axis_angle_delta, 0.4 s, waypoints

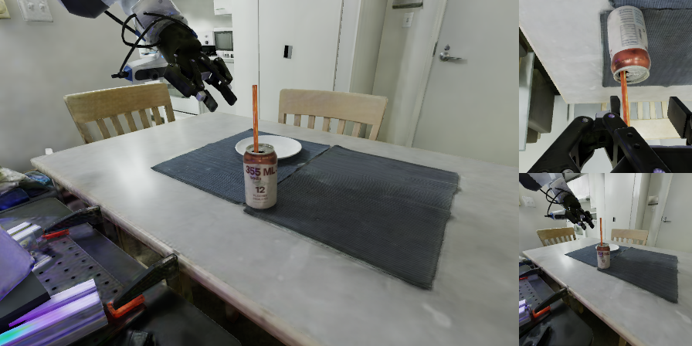R 413 -49 201, 4 -72 -70, 100 1 4, 50. Camera 34 -427 306, 72 55 -44, 60 -80 -1

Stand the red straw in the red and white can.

position: -0.5 0.4 0.2; rotation: 0.26 0.94 -0.21 2.6
